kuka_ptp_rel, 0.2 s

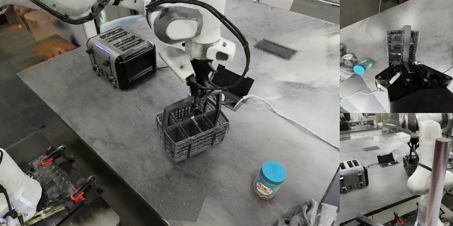R joints -14 14 -17 -100 4 114 -12, 546 -309 255, -1 1 -100, 37 93 0, 17. Camera 67 -619 765, 52 46 -72, 66 -75 0

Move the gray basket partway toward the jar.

PTP_REL {A1 -0.86, A2 1.82, A3 -0.05, A4 0.78, A5 0.51, A6 0.87, A7 -1.44}
GRIP(0.0)
